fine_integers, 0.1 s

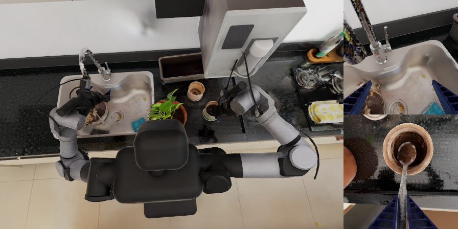R 254 -316 158, 12 16 -98, -5 -98 -17, 16. L 443 310 201, 79 -23 -56, -28 -96 -1, 103. Camera -6 -50 1058, 31 -2 -95, -7 -100 0
25419,-31574,15796,-29672,973,-1781,1553,44290,30994,20063,26431,-3919,13999,10340

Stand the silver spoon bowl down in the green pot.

25840,-31549,14691,-29697,930,-1744,0,44290,30994,20062,26431,-3919,13999,10340
